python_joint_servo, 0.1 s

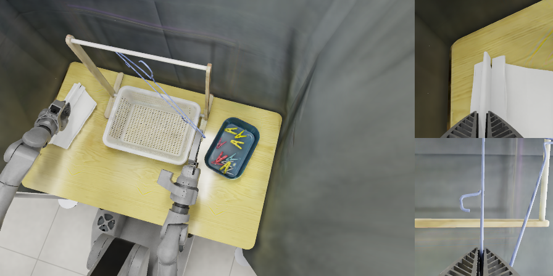R joints -84 -16 -13 -113 -81 -15 -21, 516 -201 293, 99 4 13, -13 0 99, 3. L joints 62 22 2 -110 3 60 1, 525 414 55, 63 28 -72, -8 -90 -42, 9. Camera 299 -293 1247, 21 6 -97, 29 -96 0
right.servo_j([-1.462, -0.279, -0.223, -1.977, -1.410, -0.267, -0.368])
right.gripper.move(0.003)
left.servo_j([1.078, 0.379, 0.030, -1.920, 0.057, 1.053, 0.021])
left.gripper.move(0.009)

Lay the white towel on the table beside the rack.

right.gripper.move(0.000)
left.gripper.move(0.004)
